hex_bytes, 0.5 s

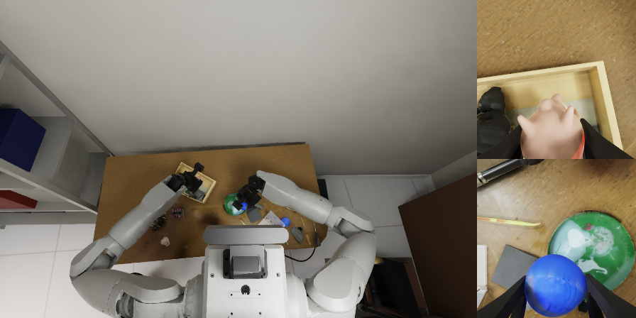R 43 1216 329, -25 93 -28, -72 1 70, 49. L -201 1223 452, 30 88 37, 79 0 -62, 46. Camera 1315, 1 90 43, 100 -1 0

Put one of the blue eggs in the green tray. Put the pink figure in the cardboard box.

89C9E5A2F7F57FC8058847D184198A83C81179F912
